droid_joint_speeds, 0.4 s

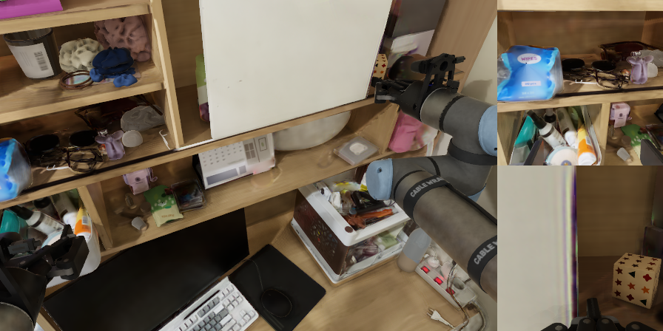R joints -108 -90 -108 7 106 -3, 589 -566 720, 98 -4 -18, -4 -100 0, 0. L joints -80 -56 -128 -15 72 6, 460 169 703, 94 -14 -31, -15 -99 -1, 87. Camera 55 19 1109, 68 -32 -66, -43 -90 0

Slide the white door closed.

[0.22, 0.10, -0.09, -0.01, -0.22, 0.04, 1.00, 0.00, 0.00, 0.00, 0.00, 0.00, 0.00, 0.00]
